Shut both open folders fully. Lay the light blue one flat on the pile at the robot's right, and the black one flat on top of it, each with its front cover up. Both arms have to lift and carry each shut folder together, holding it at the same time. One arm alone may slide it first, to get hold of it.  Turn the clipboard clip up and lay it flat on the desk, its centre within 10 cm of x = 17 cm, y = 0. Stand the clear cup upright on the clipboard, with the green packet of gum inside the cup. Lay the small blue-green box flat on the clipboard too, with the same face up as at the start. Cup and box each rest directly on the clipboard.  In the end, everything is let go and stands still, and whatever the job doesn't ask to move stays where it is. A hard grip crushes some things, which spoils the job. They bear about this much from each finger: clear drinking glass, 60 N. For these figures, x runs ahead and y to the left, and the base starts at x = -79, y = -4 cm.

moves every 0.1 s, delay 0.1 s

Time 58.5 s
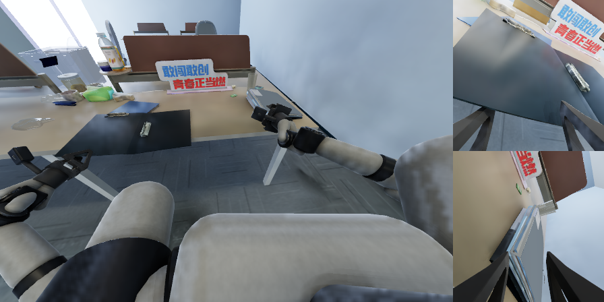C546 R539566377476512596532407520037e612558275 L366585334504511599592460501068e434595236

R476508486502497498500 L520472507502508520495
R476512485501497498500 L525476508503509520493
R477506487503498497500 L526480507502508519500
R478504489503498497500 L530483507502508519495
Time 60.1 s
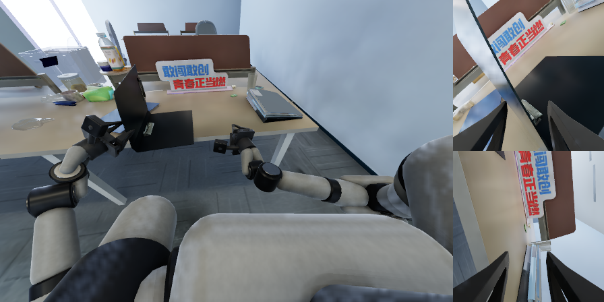C546 R504577356464504593515402510037e596573282 L413566345533506594574561471041e437596224

R477507488502498497500 L531512507508503518500
R477505488503498497500 L527514506509503518493
R476506487503497497500e484512503 L525514506510504518495
R478507488503497497500e485513501 L521517505510504517492
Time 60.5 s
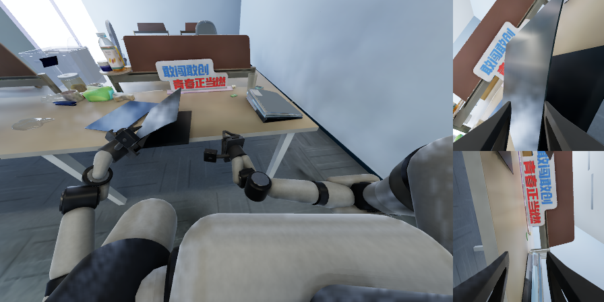C546 R495580351461502592510401507037e590575284 L425572347536505593554580475032e438596222

R478509487502498497500 L515520505509503517495
R477512486501498497500 L511523504509502517493
R476508487502497497500 L510523504510503517495
R476507488502497497500 L508522500510503517494e504506508
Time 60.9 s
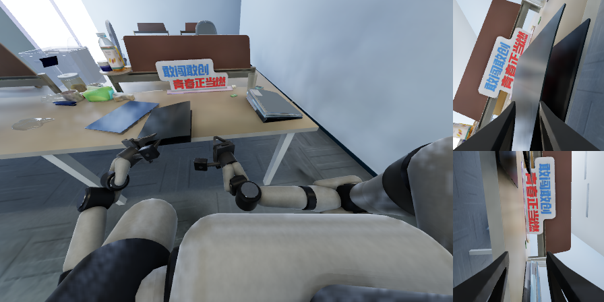C546 R487584346458501591506400504037e584579286 L432582349540503592531594483023e437597223

R475507487503497497500 L506521497511503517500e506507507
R477506489503498497500 L505510483508502509500
R479505490502498498500 L504502470503500503500
R481504492502498498500e484508501 L504498462501500502500
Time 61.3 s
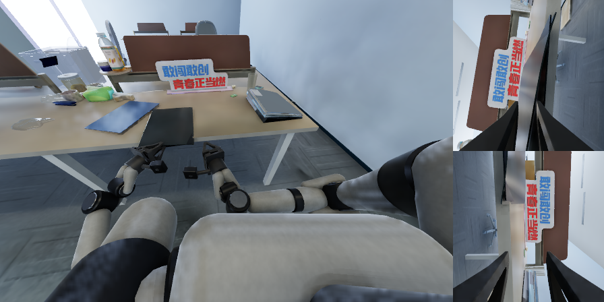C546 R477587341455500589501400501037e577581288 L434588343543503590511599492019e439598222

R488503495e490508498 L504502476
R480505496 L488502488501502501515e503503502
R469507496 L473499493504504503515e492501515
R461504495 L462499494504503504510
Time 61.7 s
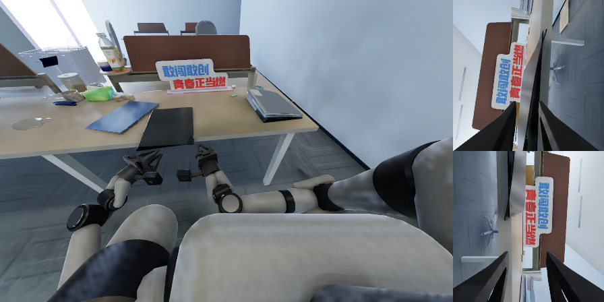C546 R471588340454499589499400499037e571582289 L432589335546502589509599493027e442597217

R471500496 L476498495503503503500
R478501497 L482495497504503503513
R481503498 L483496497504504502513
R481505497 L481498498502502502508
